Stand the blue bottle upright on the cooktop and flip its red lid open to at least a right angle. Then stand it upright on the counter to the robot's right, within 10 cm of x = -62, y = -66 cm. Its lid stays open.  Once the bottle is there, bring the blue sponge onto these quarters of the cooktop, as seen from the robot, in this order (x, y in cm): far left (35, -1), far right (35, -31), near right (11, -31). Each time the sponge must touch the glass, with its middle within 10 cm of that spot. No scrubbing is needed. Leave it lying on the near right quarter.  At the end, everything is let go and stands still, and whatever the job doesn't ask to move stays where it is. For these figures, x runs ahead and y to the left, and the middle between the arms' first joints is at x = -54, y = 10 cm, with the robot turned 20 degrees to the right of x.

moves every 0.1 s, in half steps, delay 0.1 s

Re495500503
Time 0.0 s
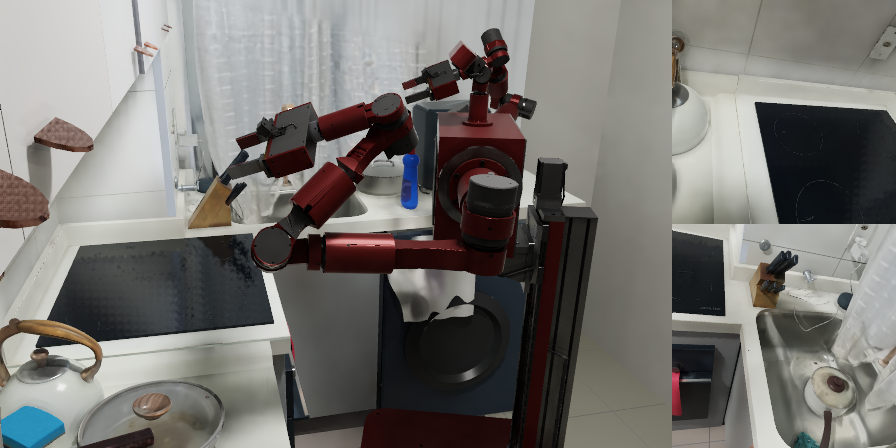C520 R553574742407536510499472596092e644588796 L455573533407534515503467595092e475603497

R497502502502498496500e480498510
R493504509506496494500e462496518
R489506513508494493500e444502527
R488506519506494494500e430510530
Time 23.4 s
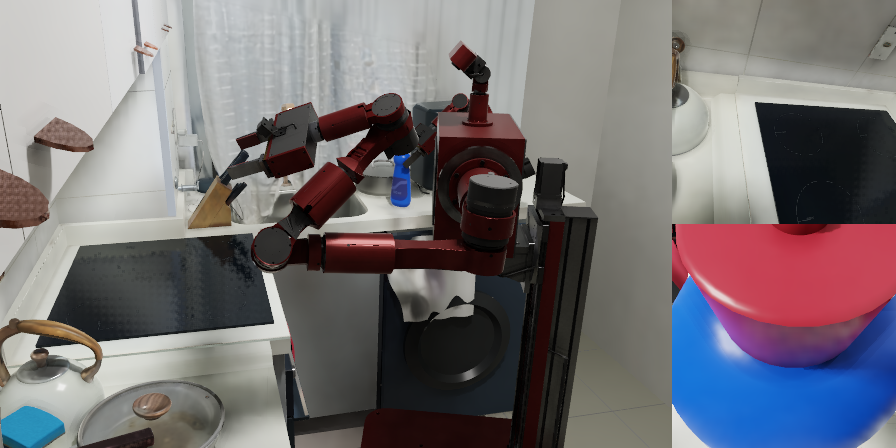C520 R558643798431571486479499598087e645651776 L455573533407534515503467595092e475603497

R508472502
R508472502
R508474502
R507474503
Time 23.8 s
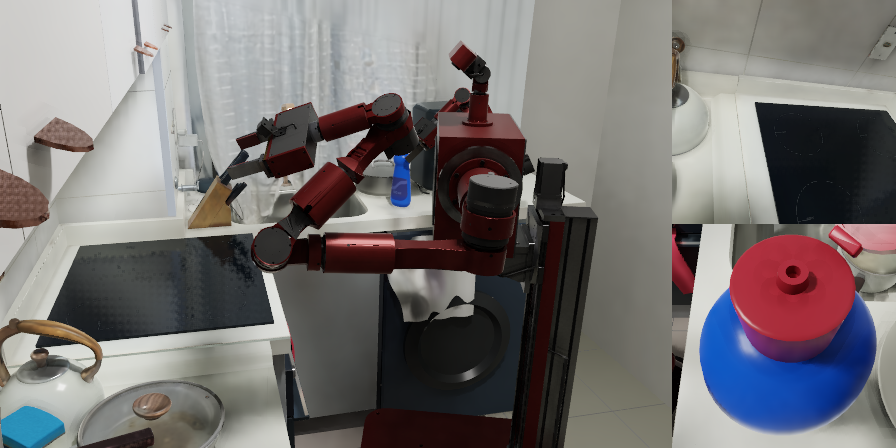C520 R560638798431571486479499598092e645649778 L455573533407534515503467595092e475603497

R505472501
R507472500
R507474500
R508474502
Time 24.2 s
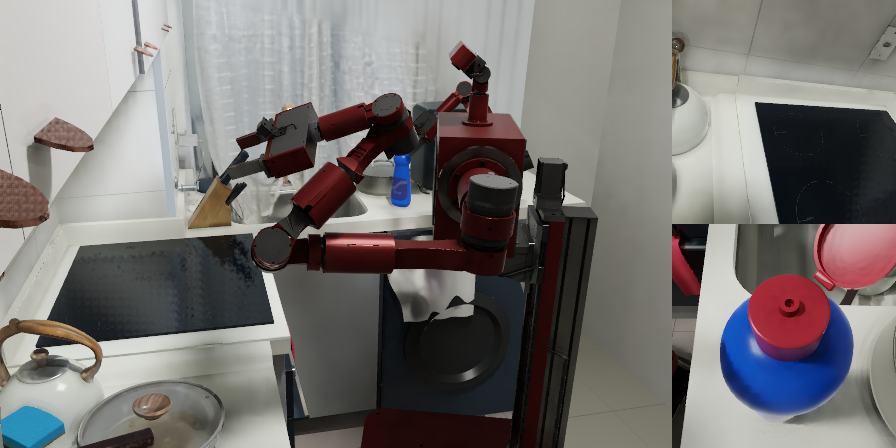C520 R561632799431570486479499598092e644645781 L455573533407534515503467595092e475603497

R508474502
R508472502
R507472500
R505472501
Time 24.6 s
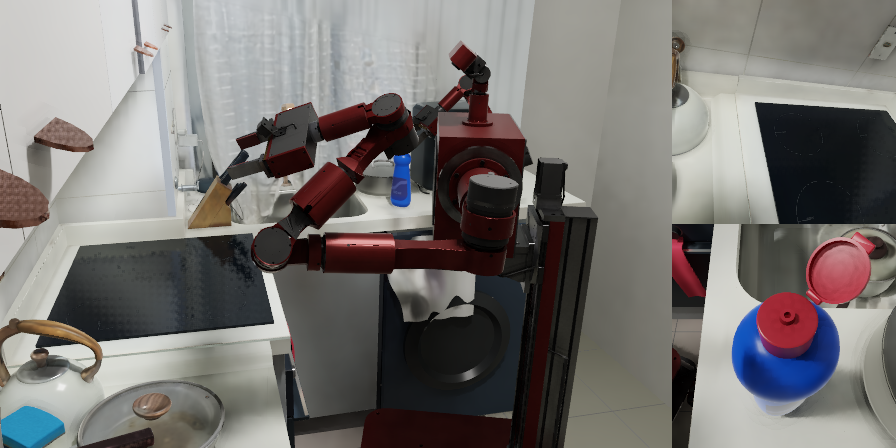C520 R563626799431570486479499598092e644641784 L455573533407534515503467595092e475603497

R507474503
R508474502
R504484500
R500496500
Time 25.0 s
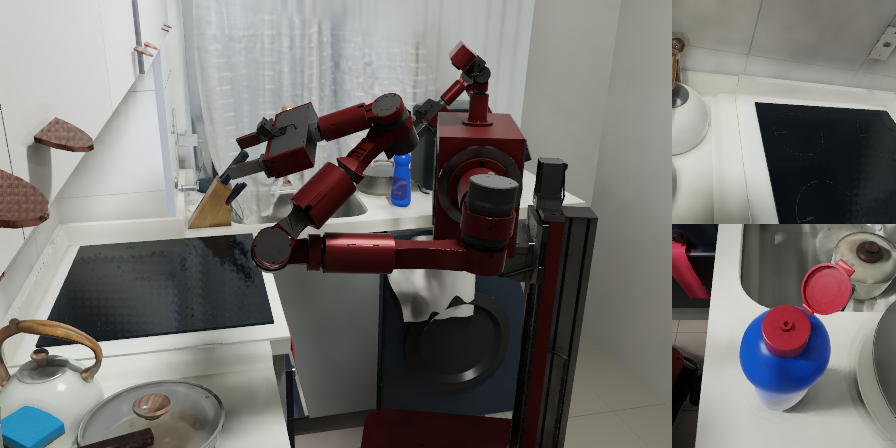C520 R564621800431570486479499598092e643638786 L455573533407534515503467595092e475603497

hold
hold
R492492502e499490505
R471474506503504498500e495468519
R440452508507508496500e488436535
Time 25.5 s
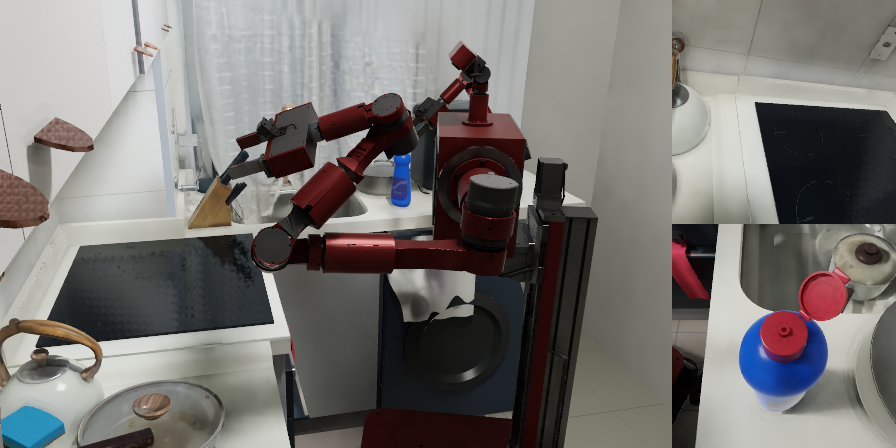C520 R563619800431571486480499598092e642635788 L455573533407534515503467595092e475603497

R406434502511510496500e476408549
R374426489512508497500e459388557
R347428466512504500500e439374557
R327440436509500499500e414370556
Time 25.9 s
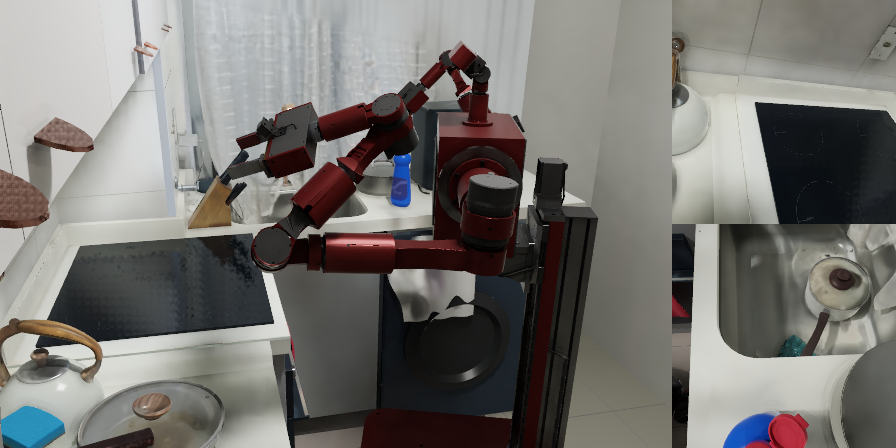C520 R541605799431572496487493599092e635616798 L455573533407534515503467595092e475603497

R316458402504494500500e390372547
R317480369499488503500e374386535
R332504344494484501500e366404522
R357520331488482500500e363422509
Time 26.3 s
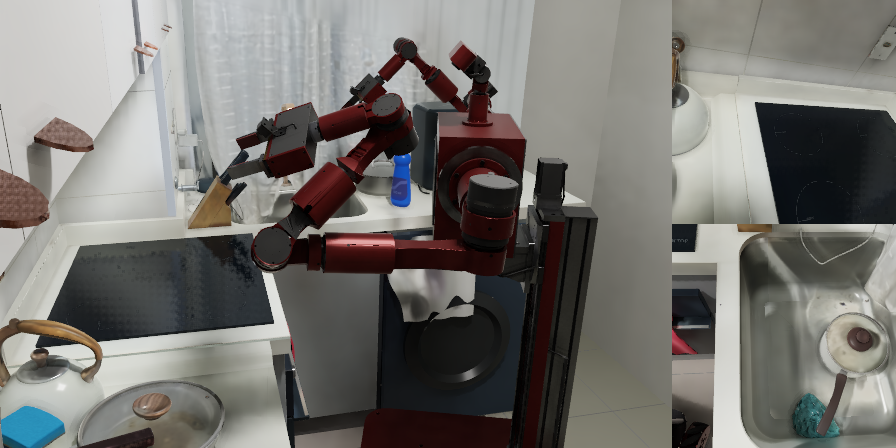C520 R503598777430571493483493598092e613592806 L455573533407534515503467595092e475603497

R387540330485482498500e369448499
R419542348485484498500e386466493
R447536380488486496500e413478491
R473524428493490497500e447488492
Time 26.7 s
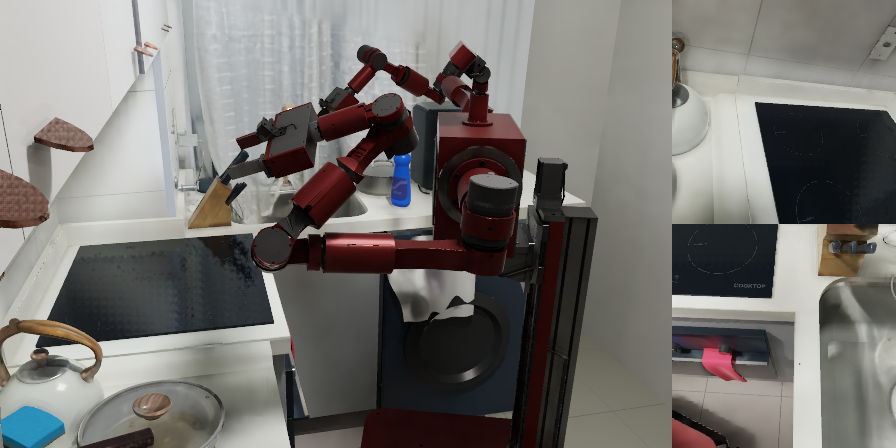C520 R482604744432570478472504596092e590581807 L455573533407534515503467595092e475603497

R490510471e480496498
R499502494
hold
hold
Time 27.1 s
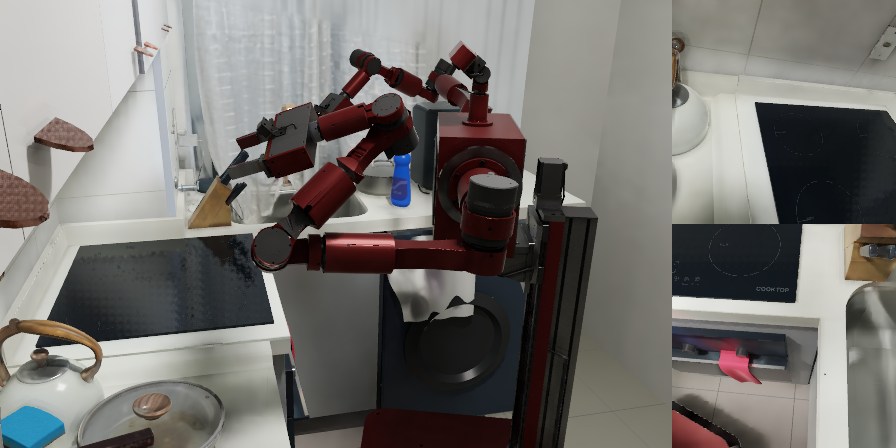C520 R479607738434570474469506595092e584580806 L455573533407534515503467595092e475603497

hold
L496502500e501502497
L486508499495502496500e503510489
L470516497489504490500e506518478
L454524493486506485500e509528469
L441534486485508483500e515536459
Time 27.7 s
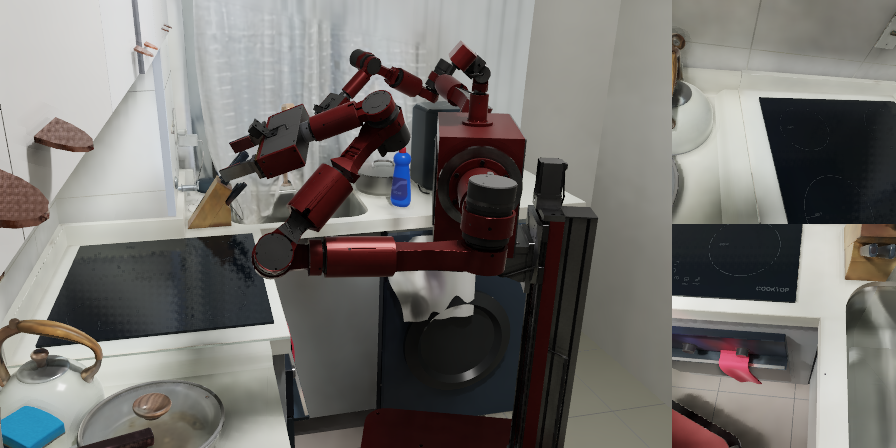C520 R479607738434570474469506595092e584580806 L452575533408537515504471596092e476605495

L428546478486510480500e520544448
L418556468485512479500e526548442
L409568457485514479500e531550439
L403578443488514479500e537550436
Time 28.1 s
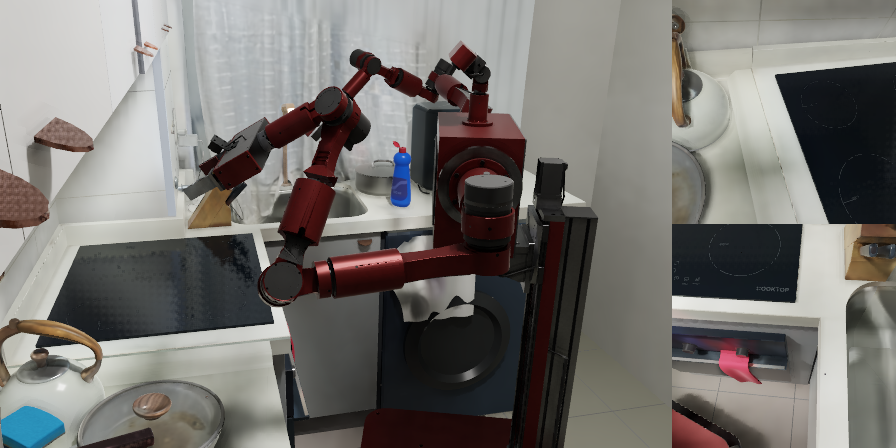C520 R479607738434570474469506595092e584580806 L434585528417553517510483598092e481615483

L400588427490512480500e542548433
L402596410491510482500e546546433
L408602392492510486500e552542434
L417606380494508490500e554538435
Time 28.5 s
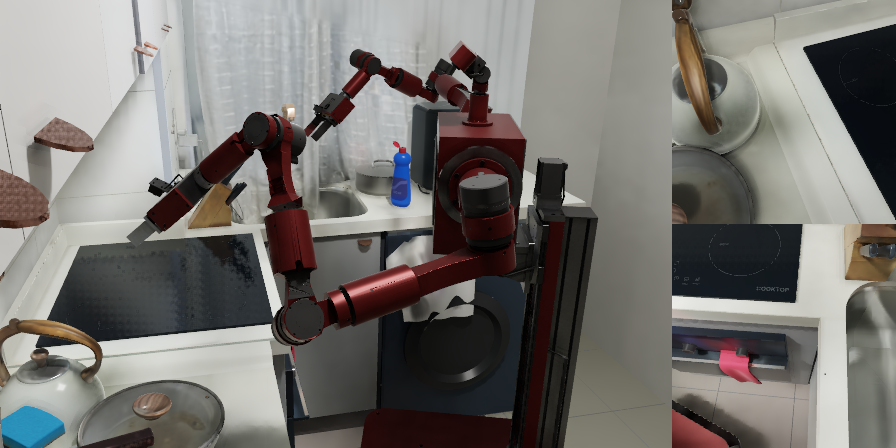C520 R479607738434570474469506595092e584580806 L416601515426564520517489598092e488624471

L428608368495504491500e555532439
L440604361494500494500e553526445
L453600358493498497500e552522450
L467590363492498498500e548516455
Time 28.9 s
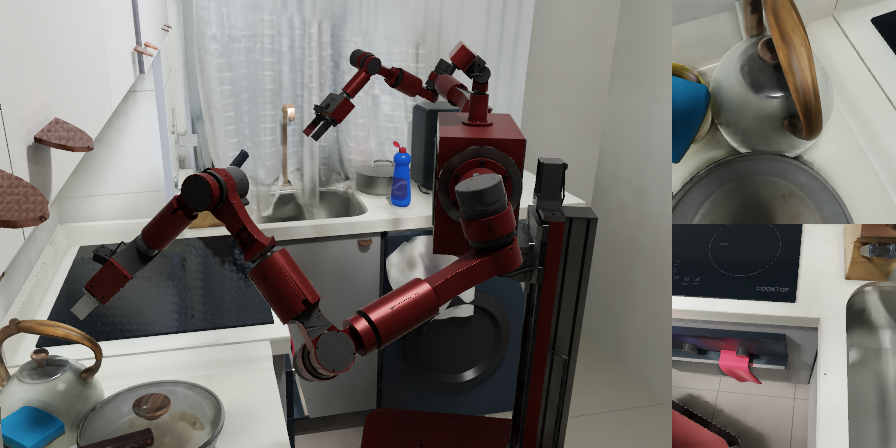C520 R479607738434570474469506595092e584580806 L400623488430569520521493598092e500631459

L482578376492496498500e543512463
L490562394495496499500e535508470
L495546421496496500500e526506477
L498526454e518504487
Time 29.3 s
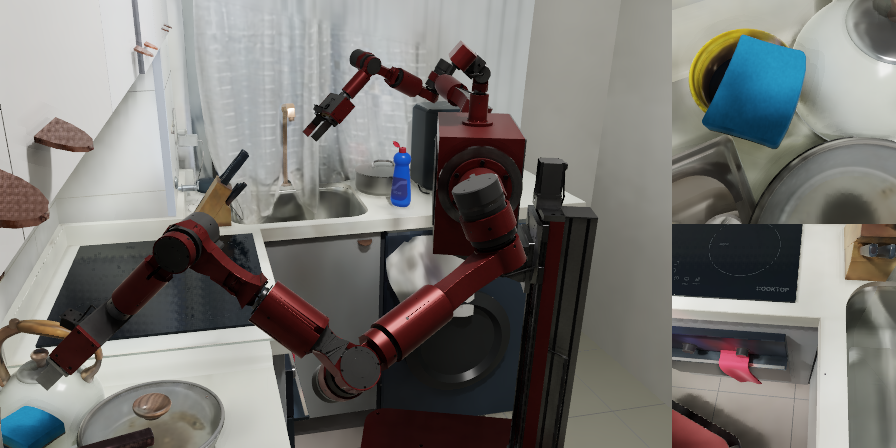C520 R479607738434570474469506595092e584580806 L395640460431571514519499598092e509634450

L501510483e507502496
L501502497
hold
hold
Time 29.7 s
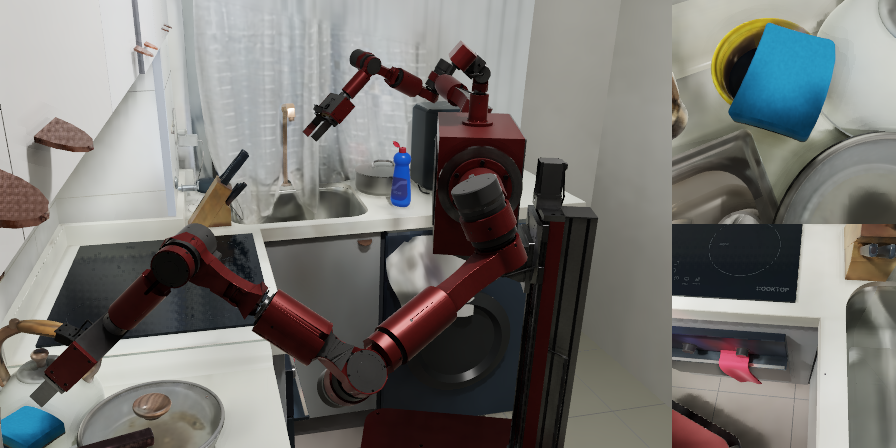C520 R479607738434570474469506595092e584580806 L395642456430570513518500598092e511634449

hold
L493512504499504498500e498498501
L478544511501514497500e493496504
L464576517501522497500e489494509
L457592514502524499500e484492512
L457590502503520501500e482490513
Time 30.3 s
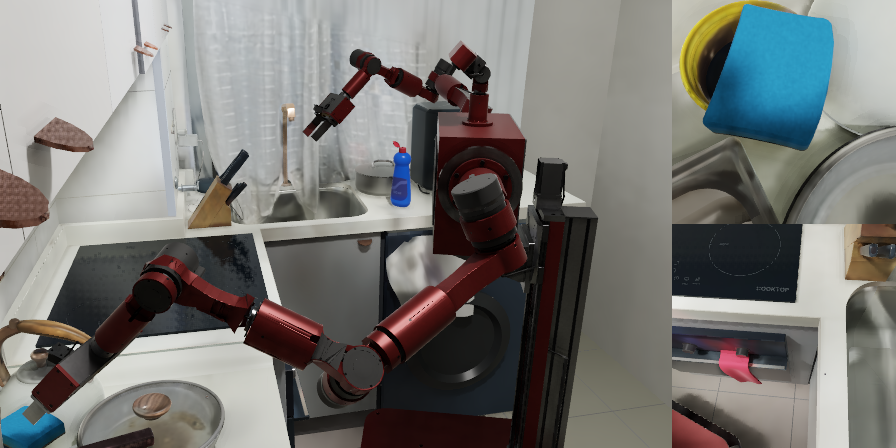C520 R479607738434570474469506595092e584580806 L389654458434572521530500595092e509633450

L467574492501512502500e484492512
L480544491e491496508
L491518496e497498502
L497502499
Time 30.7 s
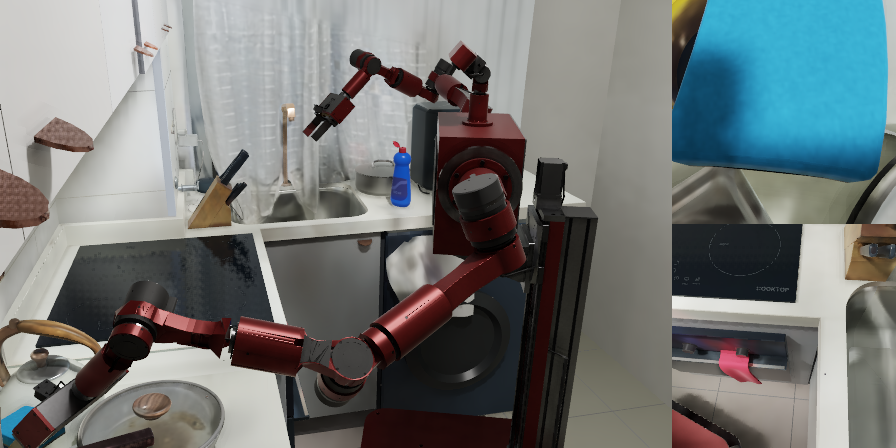C520 R479607738434570474469506595092e584580806 L384667457435571526537500593092e507632452

hold
hold
hold
L500500500500500500493
L500500500500500500493
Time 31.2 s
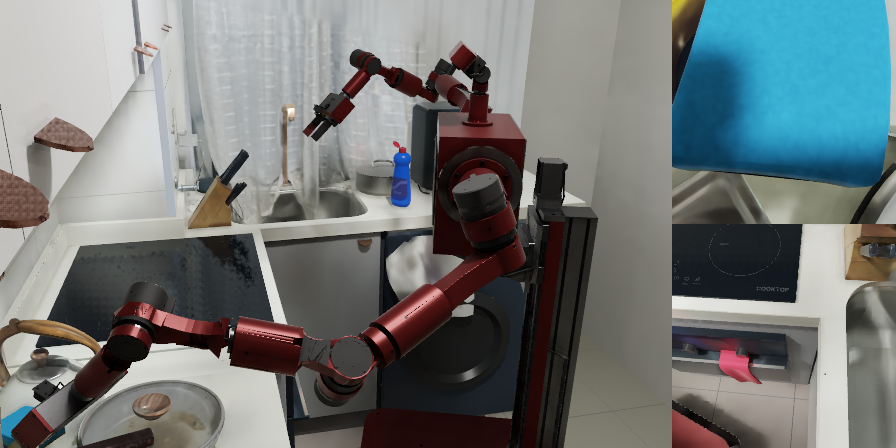C520 R479607738434570474469506595092e584580806 L383667457435571526537500593090e507632452

L500500500500500500487
L500500500500500500487
L498500501501500502487
L498500501500500500487
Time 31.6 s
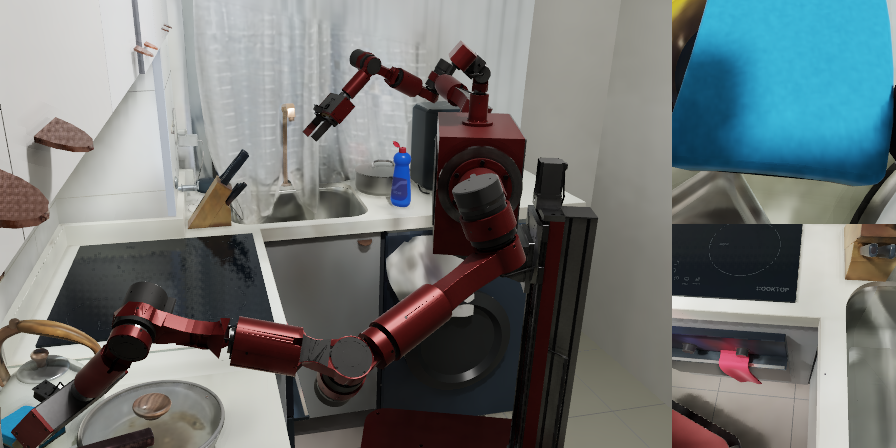C520 R479607738434570474469506595092e584580806 L383667457435571527537500593073e507632452

L500500500500500500487
L501500502500500500487
L500500500500500500487
L500500500500500500493
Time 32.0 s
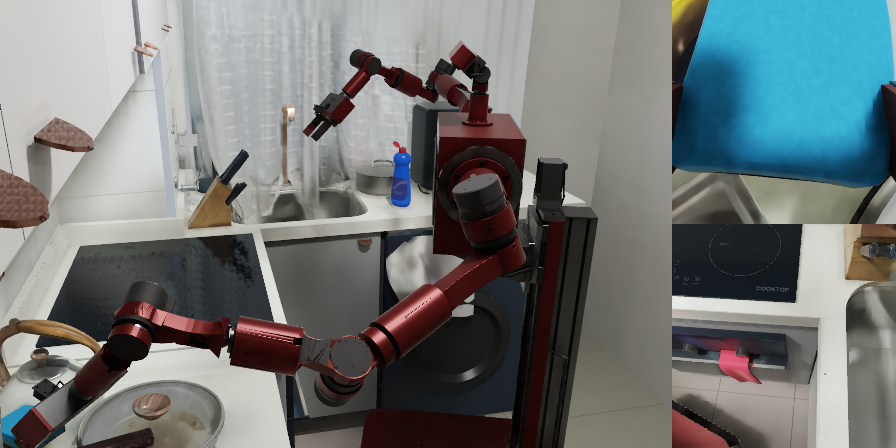C520 R479607738434570474469506595092e584580806 L383667457435571527538500593066e507632452

L500500500500500500493
L505490497500500500493
L511480496
L515476494
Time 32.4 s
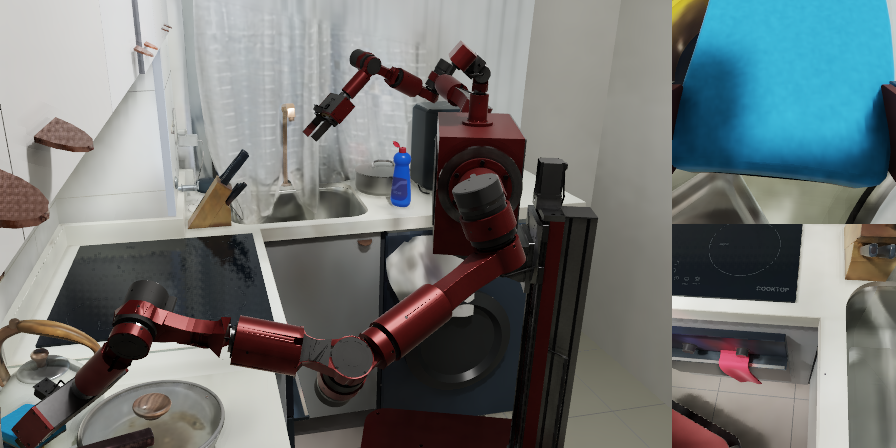C520 R479607738434570474469506595092e584580806 L384666457435571527538500593066e507632451

L513476495
L507486496
L501494497
L502500499
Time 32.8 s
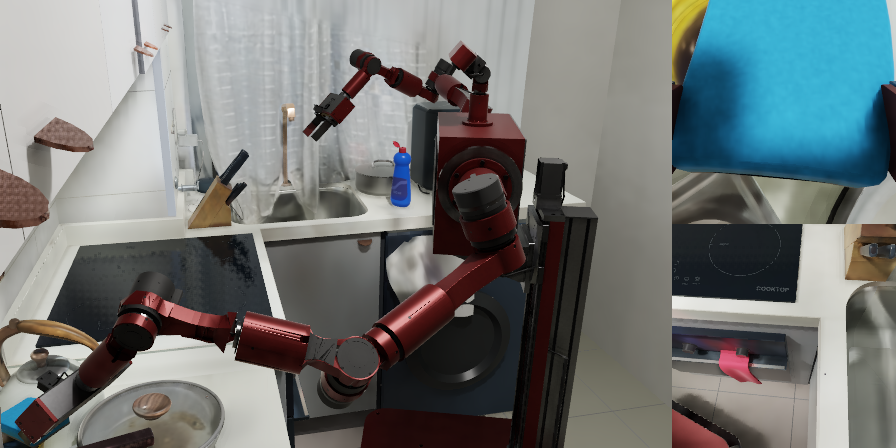C520 R479607738434570474469506595092e584580806 L386662457435571527538500593066e509631450

hold
hold
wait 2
L502486508501502502490e502498496
L511450526502506503490e507494491
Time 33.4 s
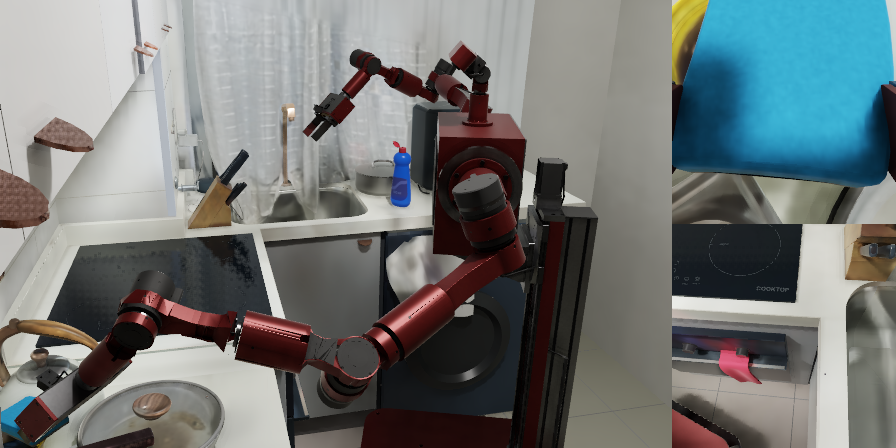C520 R479607738434570474469506595092e584580806 L386662456435571527538500593066e509630449

L528404546502510508490e513488483
L545370559502514511490e520484474
L566356563497516511490e523480472
L584356562496514512490e525480471
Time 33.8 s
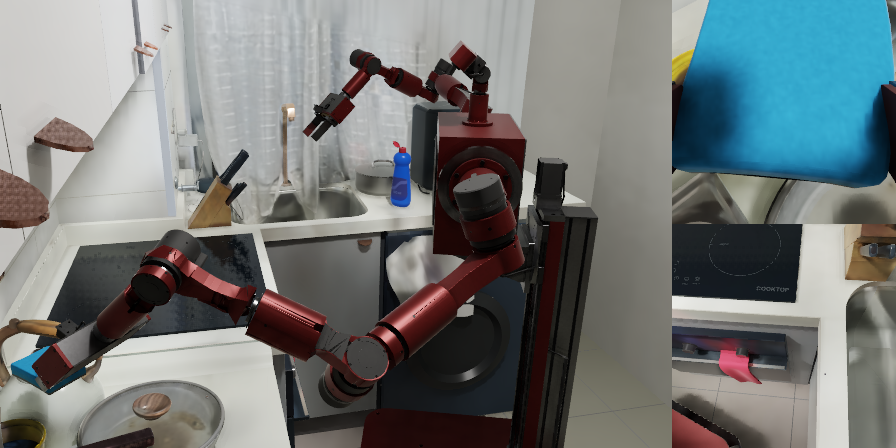C520 R479607738434570474469506595092e584580806 L394640467434567533545501589066e512628445

L594370551494512513490e528482472
L591396539490510511490e525484476
L576424527491506508490e519486482
L549456515494502506490e512492488
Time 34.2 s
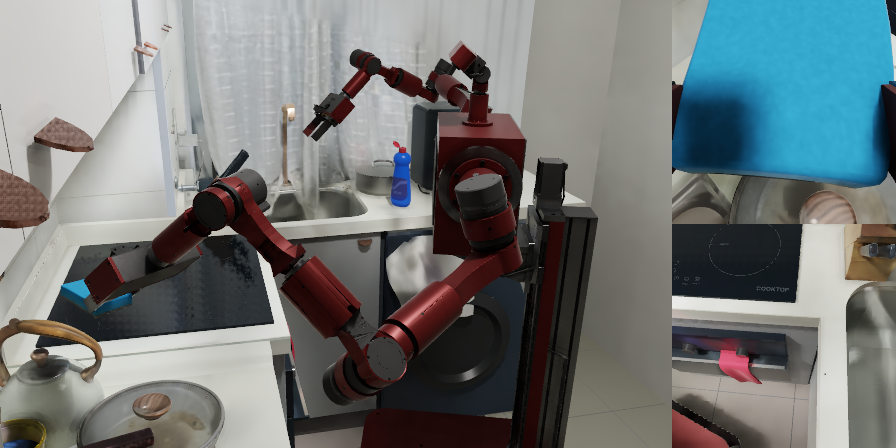C520 R479607738434570474469506595092e584580806 L412616478431563535552509585066e516624440

L517484506e506498494
L503498501
hold
hold
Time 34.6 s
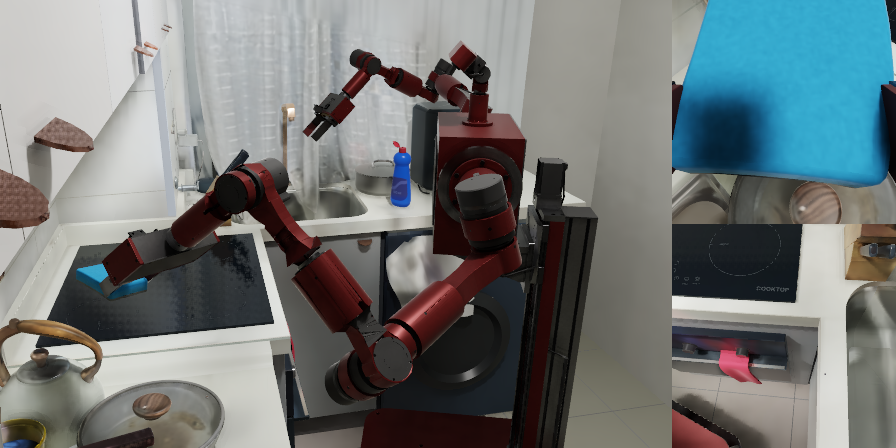C520 R479607738434570474469506595092e584580806 L416612479430563535553512584066e517624440

hold
L488510512501500497490e491502508
L455540545507496491490e465506528
L417578596511490484490e434516558
L392614646511488479490e412520590
L383642691507486477490e398524619
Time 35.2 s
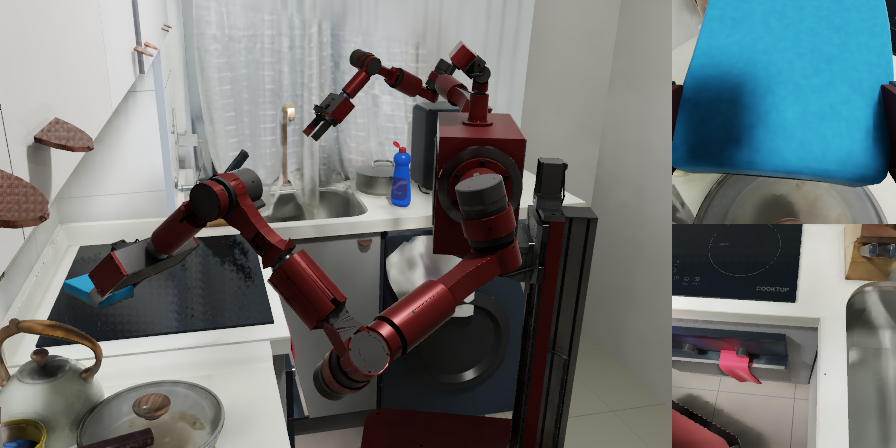C520 R479607738434570474469506595092e584580806 L407620489433565535549504587066e511625445

L393654727504486479490e396526646
L413652757501490486490e406524666
L439642769496492493490e422522677
L468620766494496501490e442516679
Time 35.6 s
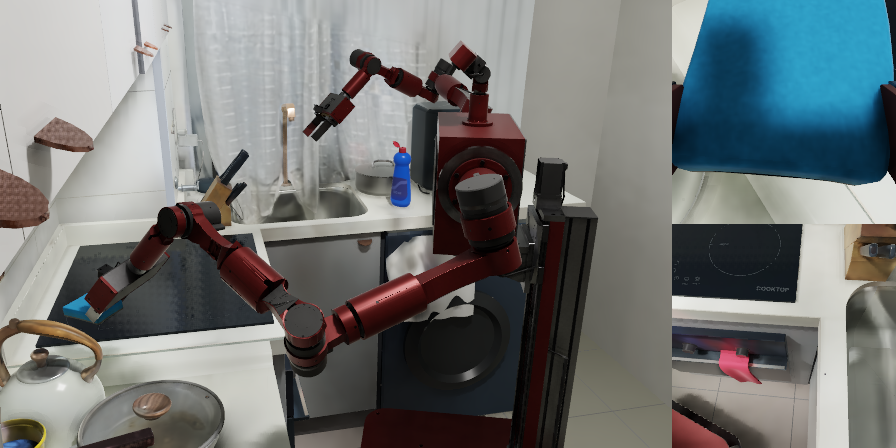C520 R479607738434570474469506595092e584580806 L384651533439573531538493592066e490630474

L492594749493502509490e462512667
L510568715494506510490e479508645
L515542666496506509490e491504615
L513522600499504505490e497502569
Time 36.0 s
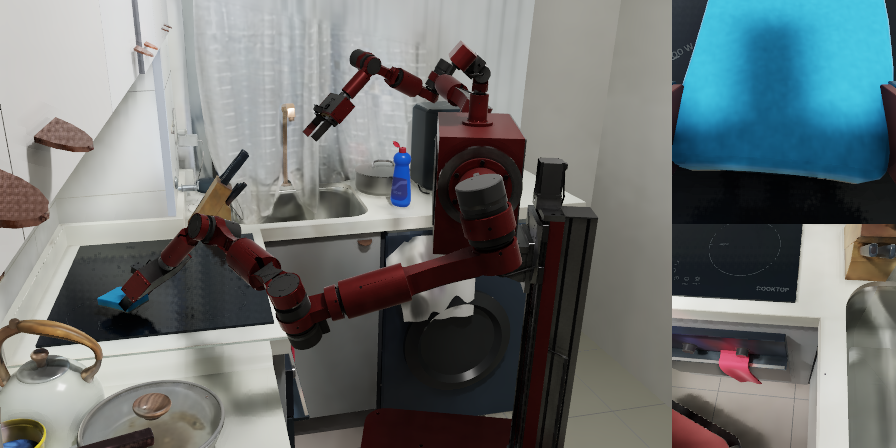C520 R479607738434570474469506595092e584580806 L381673588436572527538498593065e481633509

L507508540e499500526
L501500506
hold
hold
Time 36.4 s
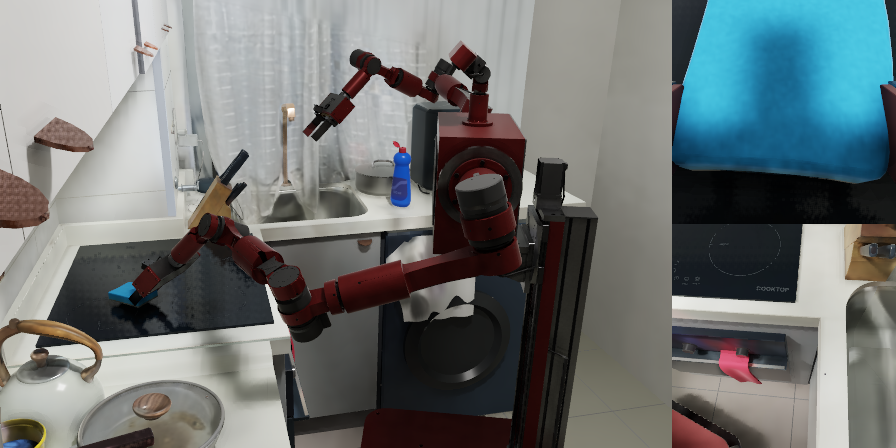C520 R479607738434570474469506595092e584580806 L382675597435571528539499592065e481633517

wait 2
L500512500
L500524500
L500528500
L500528500
L507516508500490500490
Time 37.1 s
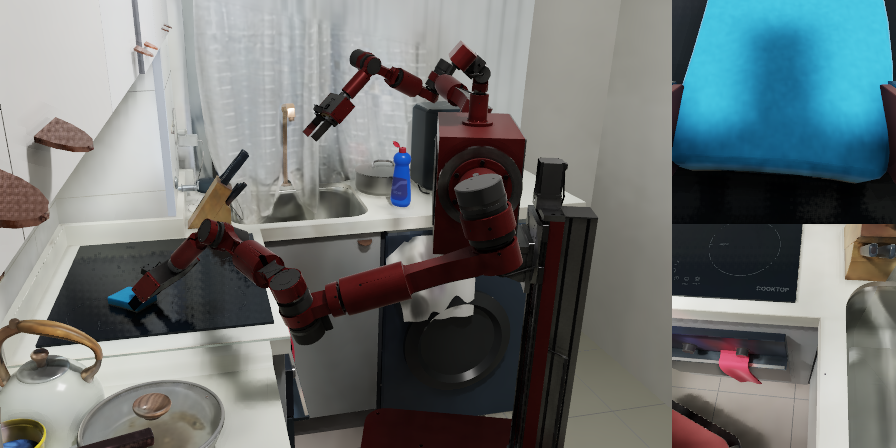C520 R479607738434570474469506595092e584580806 L382679596435571528539500592065e481635517

L515506514500480500490
L521502520498478501490
L521502520500478500490
L521502520500478500490
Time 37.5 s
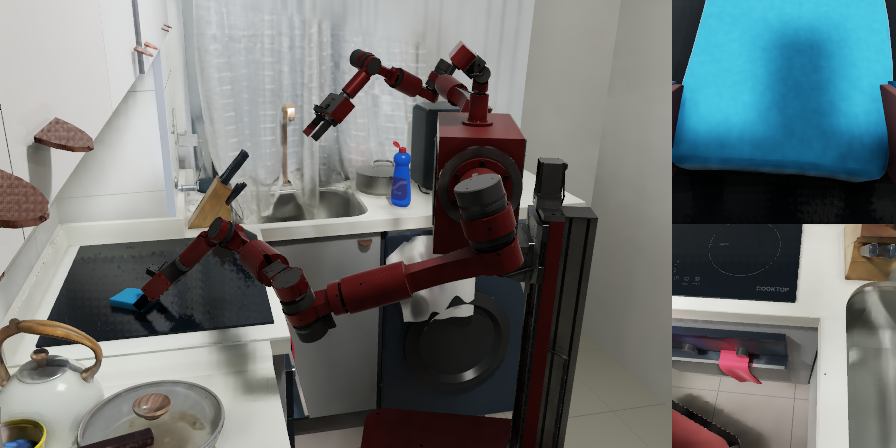C520 R479607738434570474469506595092e584580806 L384680598431570518525500597065e482636523

L521502520499478498490
L521500520499478498490
L519498521500478500490
L519498521500478500490
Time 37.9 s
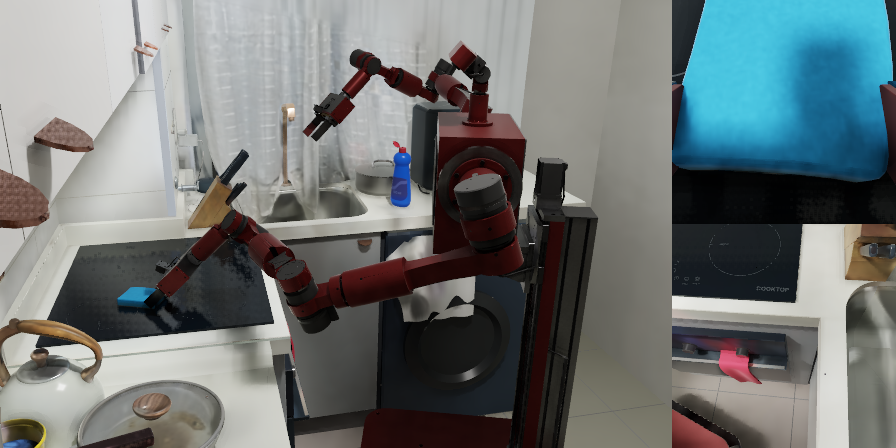C520 R479607738434570474469506595092e584580806 L388680602429570506508500600065e483636533

L519500521500478500490
L518498522500478500490
L519498521500476500490
L521498523500478500490
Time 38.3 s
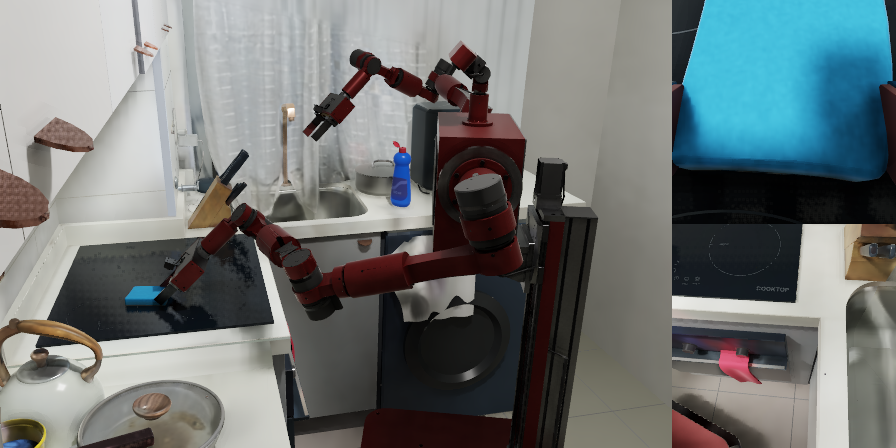C520 R479607738434570474469506595092e584580806 L392679606429570493490500600065e486634544

L518498522500478500490
L511498514500488500490
L511498514499490498490
L512500512499482498490
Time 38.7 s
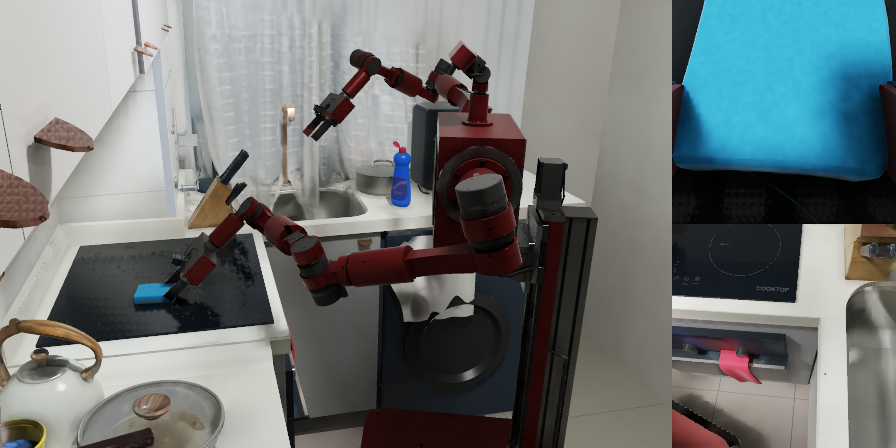C520 R479607738434570474469506595092e584580806 L394679609431571484477500597065e489632555

L511498514500486500490
L506498510500496500528
L503500505500500500528
L501500502500500500510
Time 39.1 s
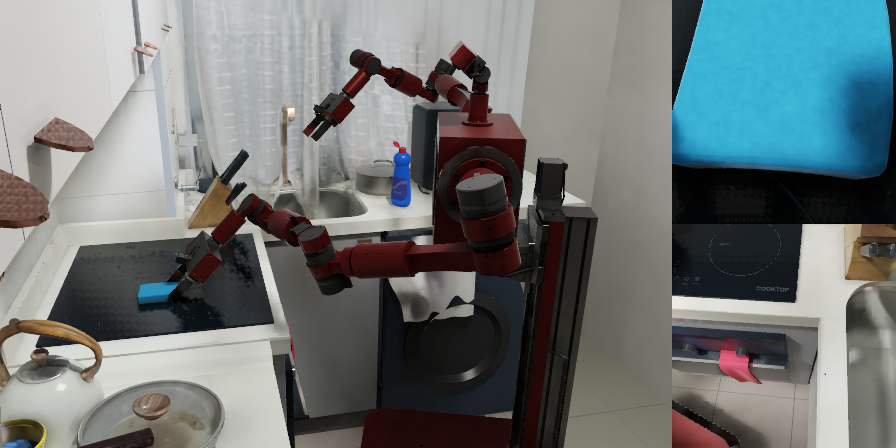C520 R479607738434570474469506595092e584580806 L396679611433571479470500595087e492630563

hold
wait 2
L503488501
L505476501
L505474501
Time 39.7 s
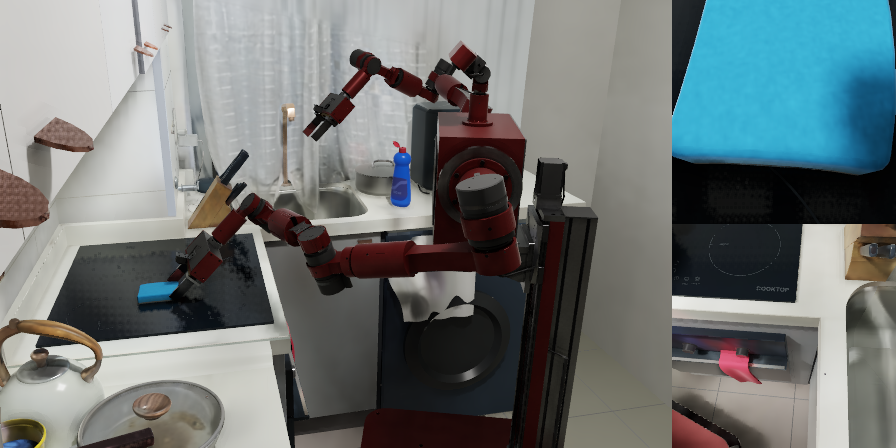C520 R479607738434570474469506595092e584580806 L397678611433571479470500595092e492629563

L505474501
L505472501
L505472501
L503484501
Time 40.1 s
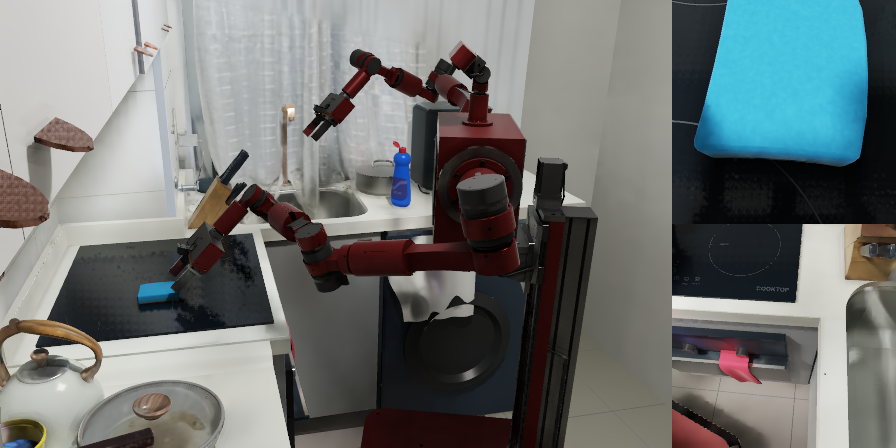C520 R479607738434570474469506595092e584580806 L398672612433571479470500595092e490627562

L501496502
hold
hold
L501492495e495498491
L507470477501496497500e485492479
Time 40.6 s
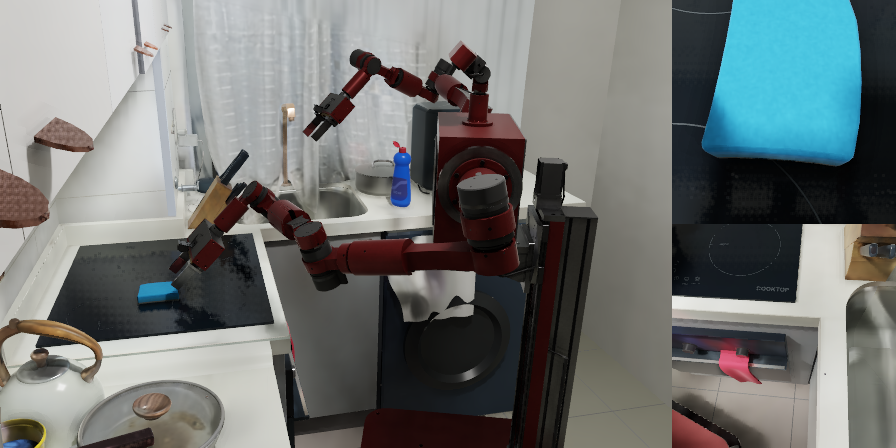C520 R479607738434570474469506595092e584580806 L398671612433571479470500595092e489626560

L515442454501490495500e475482462
L523416433501488495500e466474446
L530394417501486497500e463468434
L536382404502484499500e462464429
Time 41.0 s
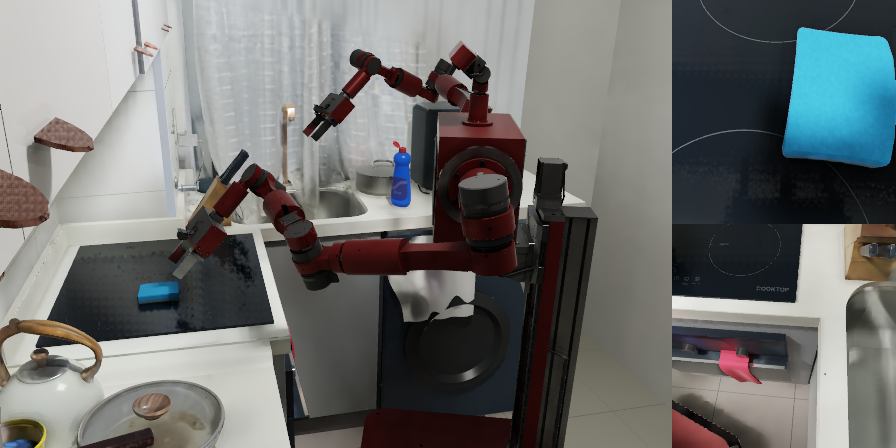C520 R479607738434570474469506595092e584580806 L403657601437573475464501593092e484623552

L539380402500486500500e468464431
L539392405501488502500e474468436
L533414422501490502500e481474448
L521448450e489482469
